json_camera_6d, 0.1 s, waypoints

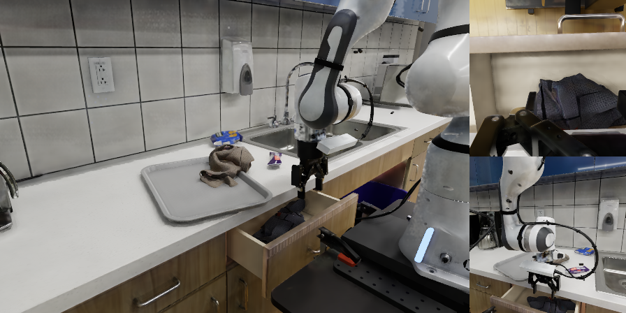R 225 112 925, 6 97 25, -74 21 -64, 84. Camera 397, 0 -95 -32
{"arm": {"position": [0.225, 0.112, 0.925], "rotation": [0.668, 0.146, -0.730, -0.742, 0.212, -0.636], "gripper": 0.084}}

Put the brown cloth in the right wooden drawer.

{"arm": {"position": [0.223, 0.034, 0.898], "rotation": [0.666, 0.066, -0.743, -0.736, 0.219, -0.641], "gripper": 0.084}}
